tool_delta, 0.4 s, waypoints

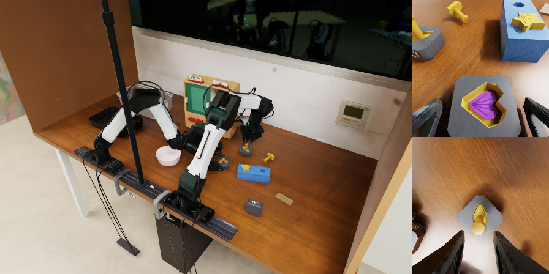R 198 822 1142, -12 97 22, 92 3 39, 36. L 69 884 1056, 86 50 -8, -10 1 -99, 92. Camera 901, 0 57 82, 100 1 0

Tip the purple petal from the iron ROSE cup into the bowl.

R500500500500500500501 L500501500500500500496
